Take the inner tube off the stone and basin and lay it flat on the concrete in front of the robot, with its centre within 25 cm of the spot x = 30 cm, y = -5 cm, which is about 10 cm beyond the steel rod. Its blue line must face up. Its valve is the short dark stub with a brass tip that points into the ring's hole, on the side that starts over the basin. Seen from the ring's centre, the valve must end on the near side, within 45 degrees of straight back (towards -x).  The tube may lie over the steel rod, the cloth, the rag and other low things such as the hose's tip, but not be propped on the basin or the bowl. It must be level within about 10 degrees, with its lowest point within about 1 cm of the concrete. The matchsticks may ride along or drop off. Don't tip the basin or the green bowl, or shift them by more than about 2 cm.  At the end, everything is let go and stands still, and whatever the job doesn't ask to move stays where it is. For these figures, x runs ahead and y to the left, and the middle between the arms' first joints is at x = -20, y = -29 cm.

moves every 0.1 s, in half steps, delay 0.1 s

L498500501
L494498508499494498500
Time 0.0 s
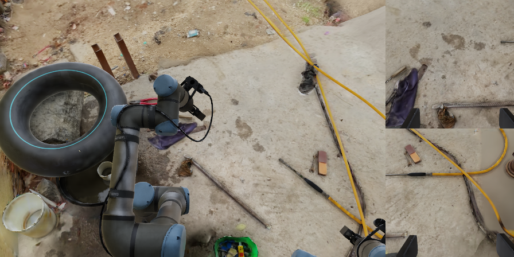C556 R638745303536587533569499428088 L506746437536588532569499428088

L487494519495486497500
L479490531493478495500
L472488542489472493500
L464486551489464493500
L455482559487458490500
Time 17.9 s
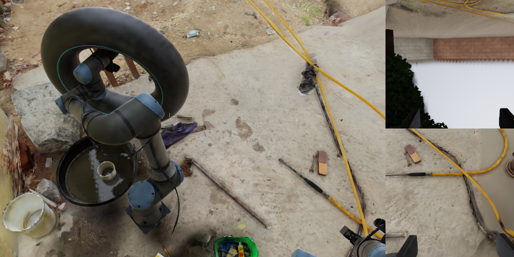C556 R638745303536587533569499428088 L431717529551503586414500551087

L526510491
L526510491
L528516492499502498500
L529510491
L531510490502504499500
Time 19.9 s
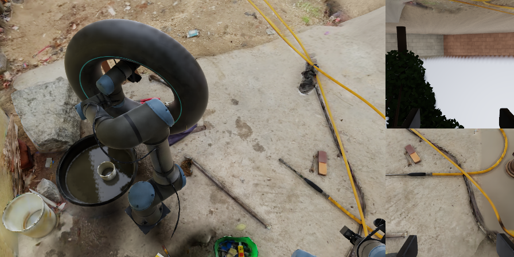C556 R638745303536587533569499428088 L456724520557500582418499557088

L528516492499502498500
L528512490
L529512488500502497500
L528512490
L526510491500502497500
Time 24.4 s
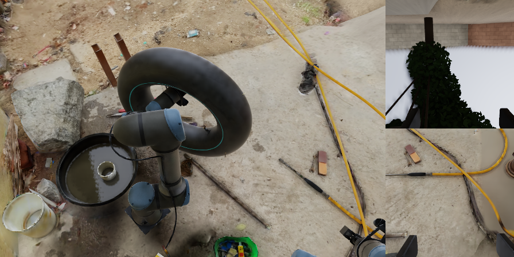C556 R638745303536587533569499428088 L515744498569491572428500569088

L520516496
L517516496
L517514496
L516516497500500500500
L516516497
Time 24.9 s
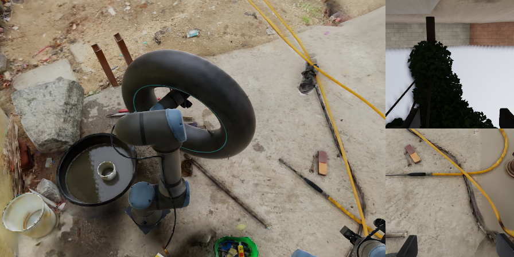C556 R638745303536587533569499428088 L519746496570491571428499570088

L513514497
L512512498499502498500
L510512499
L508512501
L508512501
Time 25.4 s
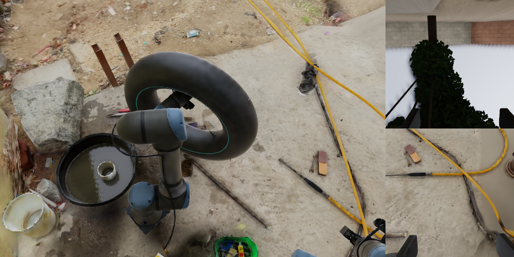C556 R638745303536587533569499428088 L522747495570490570429499571088

L507512499
L507512499
L506510500
L506510500
L504510502
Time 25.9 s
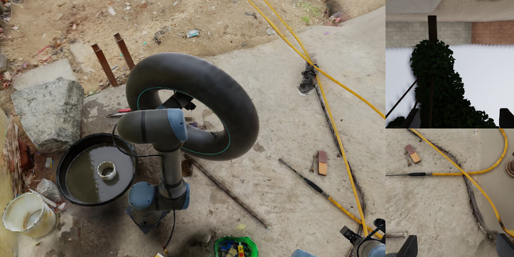C556 R638745303536587533569499428088 L524748495570490570429499571088

L504510502
L504510502
L506510500
L504510502
L504510502500502500500
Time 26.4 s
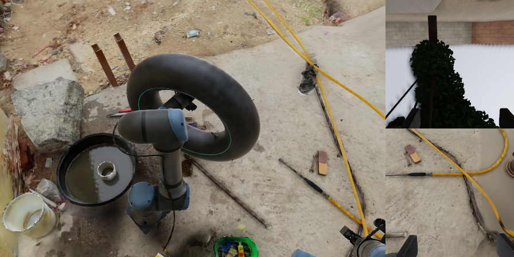C556 R638745303536587533569499428088 L525748494570490570429499571088

L504512502
L506510500
L504510502
L504508502
L501508502
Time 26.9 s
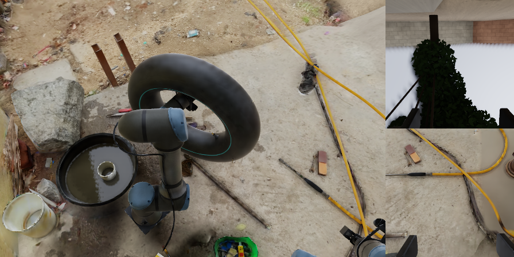C556 R638745303536587533569499428088 L526748494571489570430499571088

L500508503
L500508503
L500508503
L500506503
L498504501
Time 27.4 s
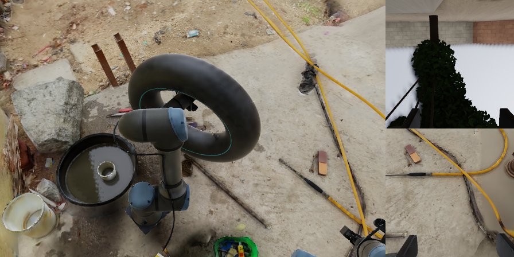C556 R638745303536587533569499428088 L526749494571489570430499571088

hold
hold
L500502500
L500504500
L500506500
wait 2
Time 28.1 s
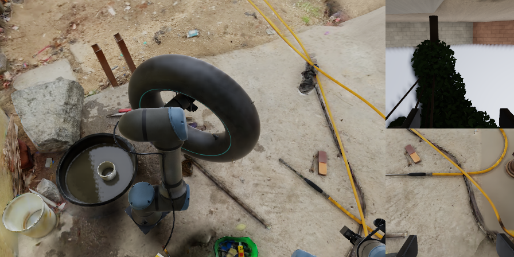C556 R638745303536587533569499428088 L526750494571490570430499571088

hold
hold
L500502500
L500504500
L500506500
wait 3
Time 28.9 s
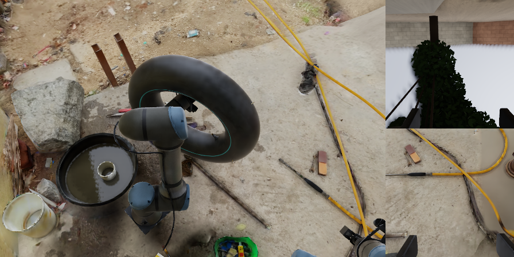C556 R638745303536587533569499428088 L526751494571490570430499571088

hold
hold
L500504500
L500504500
L500504500
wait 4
L511502507
L520502515497502500500
L528502521
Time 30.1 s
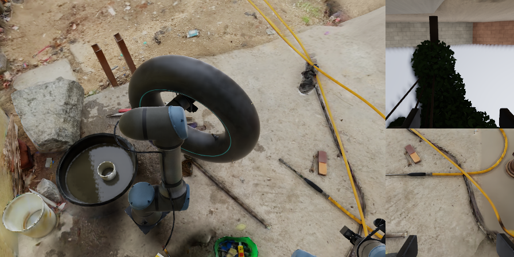C556 R638745303536587533569499428088 L527752495571490570430500571088

L527500519
L528500518498502501500
L528500518
L528500521498504501500
L527500519
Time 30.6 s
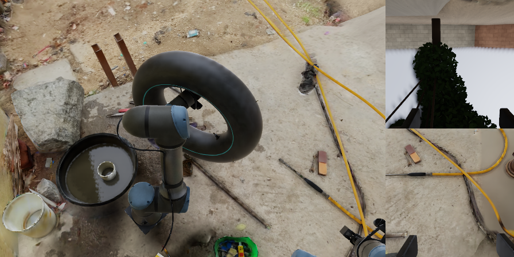C556 R638745303536587533569499428088 L533752500572492569431501573088

L528500518500504500500
L528502515500504500500
L528502515498504501500
L528504515498504501500
L531502516500504503500
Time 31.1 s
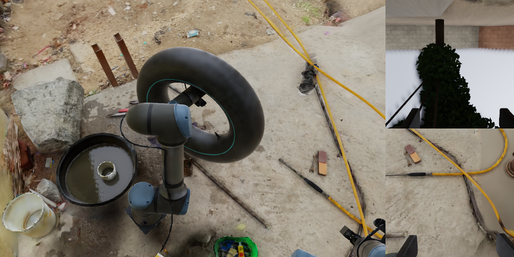C556 R638745303536587533569499428088 L539753503574493567433501575088

L531504516
L530502514500504503500
L528504515
L530502514498506501500
L533504511
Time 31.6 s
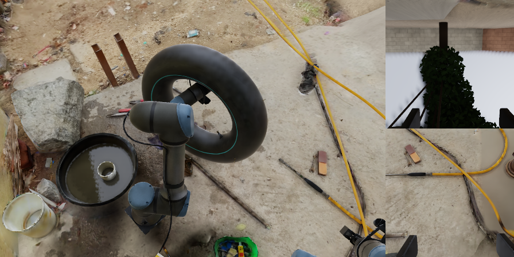C556 R638745303536587533569499428088 L546755507576494564435501576088

L532504510498506501500
L532504510498506501500
L532504510500506503500
L533504509500506503500
L532504510
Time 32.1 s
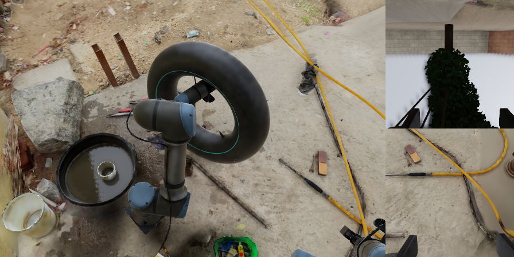C556 R638745303536587533569499428088 L552756509579496561439501579088

L530504511498506501500
L533504509
L534504506498506501500
L534504503500506500500
L532504504500508503500
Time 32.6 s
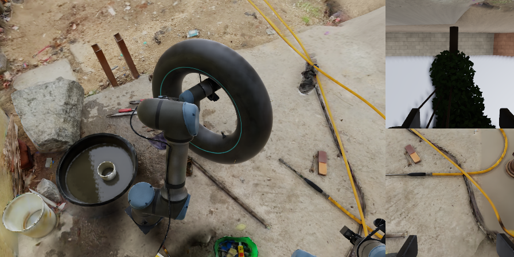C556 R638745303536587533569499428088 L560757511581498558442501581088

L535506504500508503500
L535506504500506503500
L535506504500506500500
L532504504
L533506501498506501500
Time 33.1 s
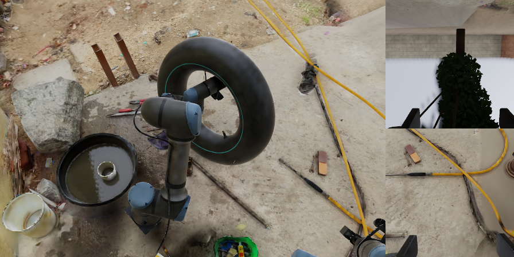C556 R638745303536587533569499428088 L567759512584499554446501584088

L533506499498508501500
L534506497500508503500
L534506497501508502500
L534506497501506502500
L533506499498508501500
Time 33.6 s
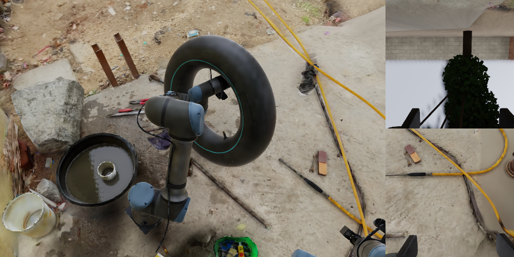C556 R638745303536587533569499428088 L574761512587501549451500587088

L533506496498508501500
L533506496498508501500
L535506495501506502500
L533508493501506502500
L532508491501508502500
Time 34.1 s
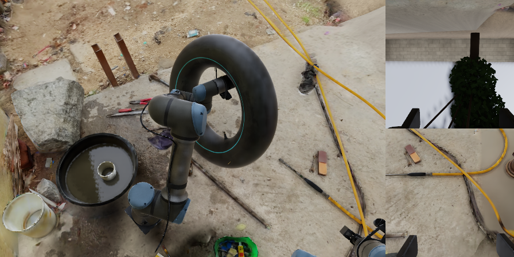C556 R638745303536587533569499428088 L581763511589502545455501589088

L532508491498508501500
L533508493498508501500
L535508492498506501500
L533506493501508502500
L532506491501508502500
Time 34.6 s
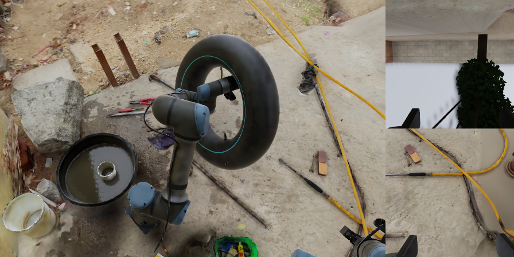C556 R638745303536587533569499428088 L589766510592504539461501592088

L531506490501508502500
L531508487498506501500
L531508487498506501500
L531508487500508500500
L531508487501508502500
